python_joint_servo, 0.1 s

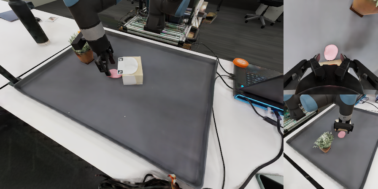R joints -195 -61 100 -122 -84 54, 601 6 47, -9 14 -99, -93 -36 4, 75. Camera 921 311 408, -55 -24 -80, -43 90 3
arm.servo_j([-3.404, -1.067, 1.744, -2.121, -1.458, 0.940])
arm.gripper.move(0.075)

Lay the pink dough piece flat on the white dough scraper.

arm.servo_j([-3.399, -1.088, 1.809, -2.220, -1.473, 0.937])
